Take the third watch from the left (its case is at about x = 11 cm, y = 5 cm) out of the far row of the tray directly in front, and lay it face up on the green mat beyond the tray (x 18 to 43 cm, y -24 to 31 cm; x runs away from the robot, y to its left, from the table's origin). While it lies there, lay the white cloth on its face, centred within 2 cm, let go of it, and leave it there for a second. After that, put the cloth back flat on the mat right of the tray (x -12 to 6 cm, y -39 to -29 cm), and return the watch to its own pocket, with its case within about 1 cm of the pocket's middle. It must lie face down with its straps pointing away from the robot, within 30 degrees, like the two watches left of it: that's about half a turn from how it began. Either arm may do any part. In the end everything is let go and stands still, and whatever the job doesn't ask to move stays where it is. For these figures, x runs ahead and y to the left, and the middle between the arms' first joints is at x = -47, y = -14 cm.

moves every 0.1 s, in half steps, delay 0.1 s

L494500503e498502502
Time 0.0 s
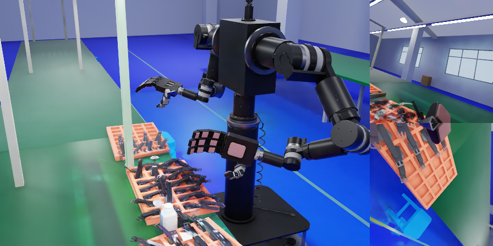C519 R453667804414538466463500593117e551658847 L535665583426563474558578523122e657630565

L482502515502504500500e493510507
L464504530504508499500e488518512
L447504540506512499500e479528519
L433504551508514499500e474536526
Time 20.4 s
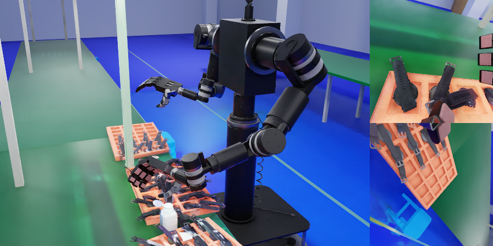C519 R453667804414538466463500593117e551658847 L463713615501586551598510480091e573644590

L498502498500498500500
L497504496
L498504498
L496502499
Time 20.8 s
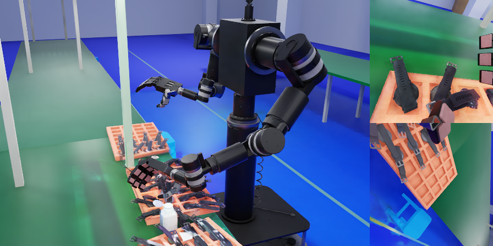C519 R453667804414538466463500593117e551658847 L462714615501586551598510481091e572643591

L498502498
L498502498
L498504498500498500500
L498504498
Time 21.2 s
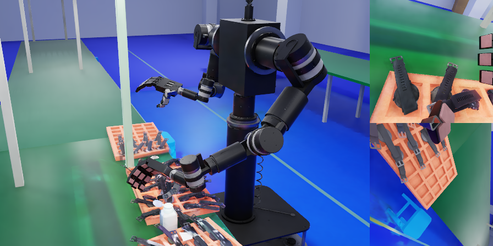C519 R453667804414538466463500593117e551658847 L462715614500586550598510482091e570643591

L498504498
L495502497
L496502499
L498502498
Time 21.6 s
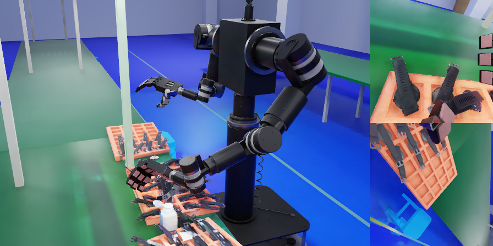C519 R453667804414538466463500593117e551658847 L461715614500586551598510482091e569642591

L498502498
L498504498500498500500
L498504498
L498504498
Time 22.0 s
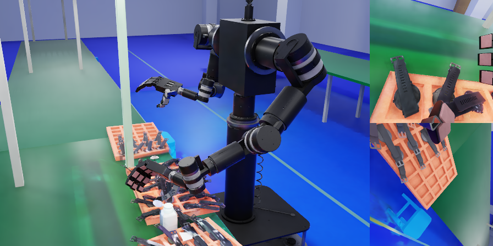C519 R453667804414538466463500593117e551658847 L461716614500586551598510483091e568641591

L498502498
L498502498
hold
L498502500
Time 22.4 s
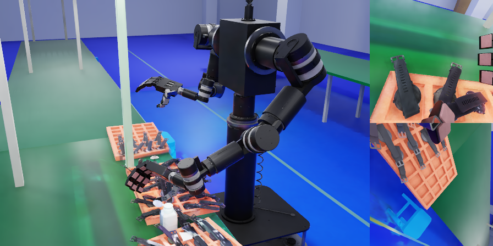C519 R453667804414538466463500593117e551658847 L460717613500586551598510483091e566640591

L500506500
L500506500
hold
L498504500e501500496
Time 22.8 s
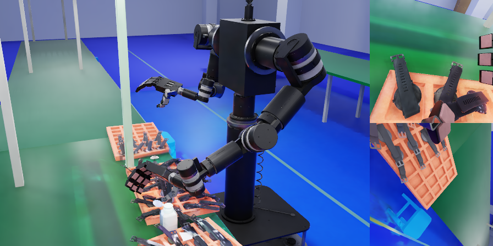C519 R453667804414538466463500593117e551658847 L460718613500586551598510483091e565640591

L500504500
L502506498
L500506498
L500504500
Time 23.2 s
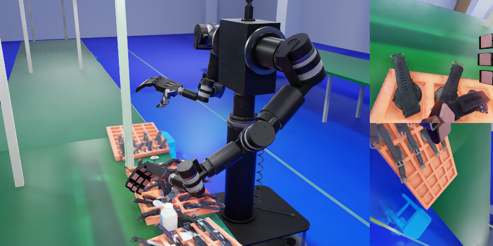C519 R453667804414538466463500593117e551658847 L460719613500586551598510483091e564639591

L500504500
L500504500
L498502500
hold
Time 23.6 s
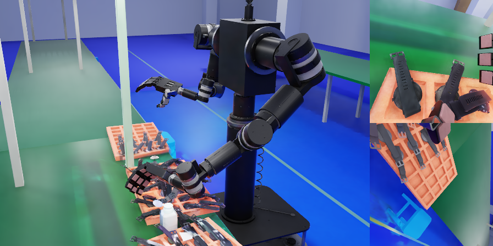C519 R453667804414538466463500593117e551658847 L460720613500586551598510483091e563638591

hold
hold
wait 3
L498500502
L498500502
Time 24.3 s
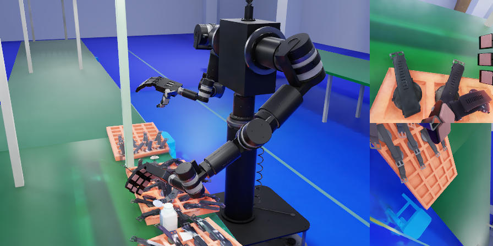C519 R453667804414538466463500593117e551658847 L460720613500586551598510483091e562638592

L497500505
L497502505
L497500505
L497500505e508506497
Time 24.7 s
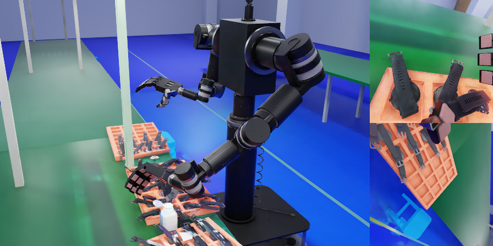C519 R453667804414538466463500593117e551658847 L460720614500586551598510483091e561637592

L497500505e508506497
hold
L496500503
L497500505
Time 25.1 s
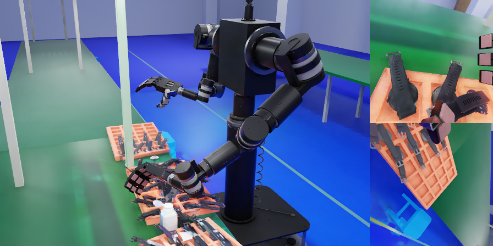C519 R453667804414538466463500593117e551658847 L459720615500586551598510483091e561638592

L497500505
L497500505
L497500505
L497500505
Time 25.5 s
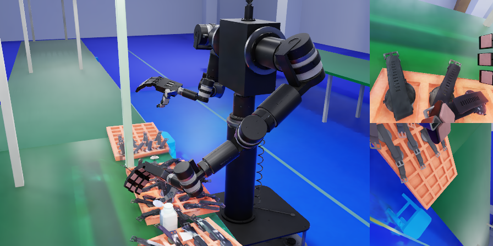C519 R453667804414538466463500593117e551658847 L459720616500586551598510483091e560637592

L497500505
L496500503
L496500503e504504499
L497498505e508506497
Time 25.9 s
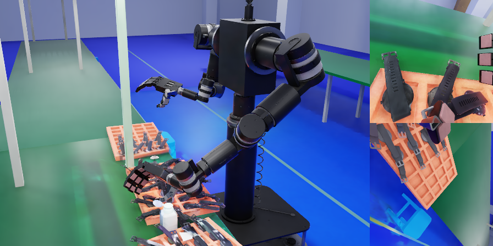C519 R453667804414538466463500593117e551658847 L458720616499586551598510483091e559637593

hold
hold
hold
hold
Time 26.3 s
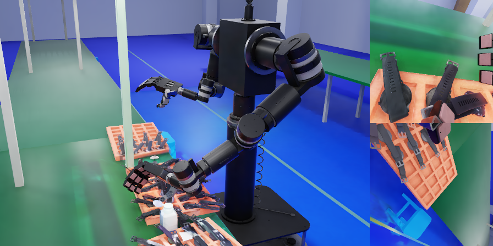C519 R453667804414538466463500593117e551658847 L458720617500586551598510483091e560637593

hold
hold
L498500502
L496500503
L496500503
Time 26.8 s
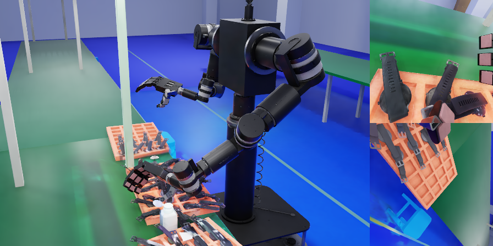C519 R453667804414538466463500593117e551658847 L457720617500586551598510483091e560637593

L497500505e502502500
L499500504e506504497
L500502502
L496500503
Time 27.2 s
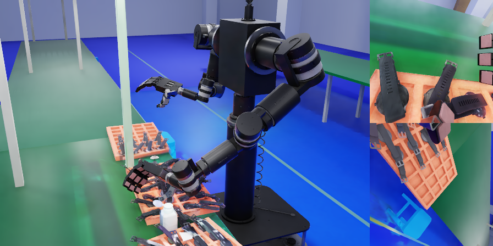C519 R453667804414538466463500593117e551658847 L457720617500586551598510483091e559637593

L497500505
L497500505e504504499
L500500500
L500500500
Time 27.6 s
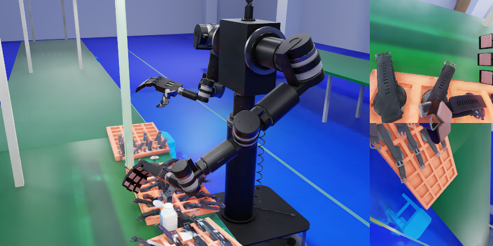C519 R453667804414538466463500593117e551658847 L456720618500586551598510483091e559637593

hold
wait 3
L501492504500498502500
L503482508501498504500
L507482507
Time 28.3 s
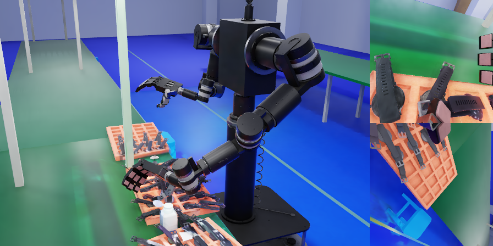C519 R453667804414538466463500593117e551658847 L456718619498586551598512484091e563639590

L505484507501502504500
L507484509501502508500
L508484513501500508500
L510486515501500508500
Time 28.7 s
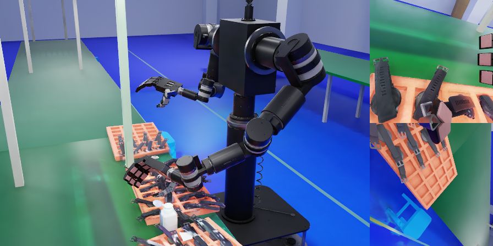C519 R453667804414538466463500593117e551658847 L457714621495586551597516483091e570642587

L508486513500502510500
L508486513500502510500
L506484515501500510500
L504486516501500510500
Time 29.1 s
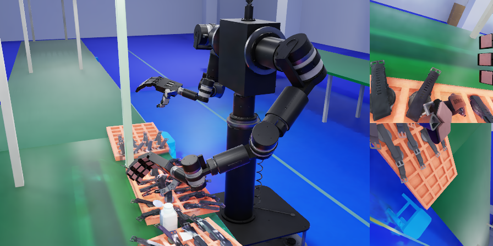C519 R453667804414538466463500593117e551658847 L459710624488585551595524482091e575644586

L504488516501502510500
L503494510501502506500e508508515
Le504506514
hold
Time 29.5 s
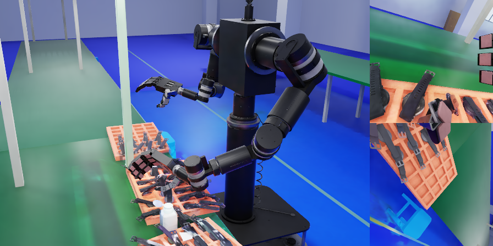C519 R453667804414538466463500593117e551658847 L459709626485584552594528482091e577646588

hold
hold
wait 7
L497492505501500504500
L493484509501500508500
